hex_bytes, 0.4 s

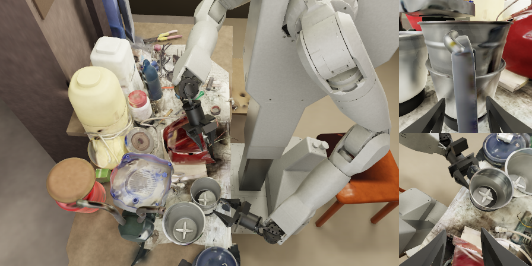R 23 903 534, 33 77 -54, -87 2 -50, 41. L 69 1094 389, -89 -3 45, 45 0 89, 48. Camera 1152, 0 84 54, 100 0 0

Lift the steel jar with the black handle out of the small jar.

8E0874A1871C8427D19AD7FA7FF8008027F980376F
